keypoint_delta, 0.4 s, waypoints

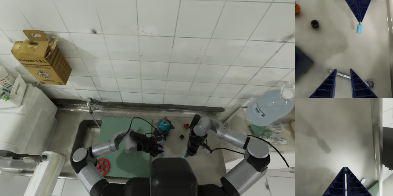R 241 1100 173, -14 89 -43, -28 -45 -85, 5. L 82 1079 210, 72 70 -3, 12 -17 -98, 27. Camera 1170, -1 88 48, 100 1 0

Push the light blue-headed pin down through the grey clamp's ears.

R468505516452490504462496512 L500500500500499496499501505
